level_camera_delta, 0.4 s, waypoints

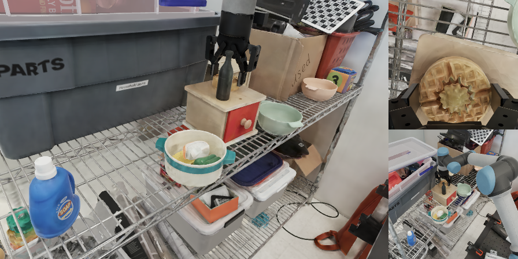R 103 221 638, 0 100 1, 81 1 -59, 67. Camera 356, 4 52 86, 100 -8 0

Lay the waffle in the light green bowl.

R552472493500500499460
